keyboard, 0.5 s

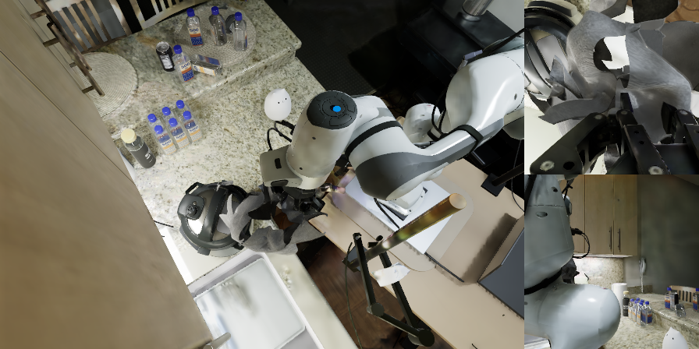R 61 723 231, -11 99 -10, 81 3 -59, 31. Camera 1454, 0 92 40, 100 0 0

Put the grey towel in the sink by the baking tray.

> a13 f22 s58 k1 q3 j1 x31
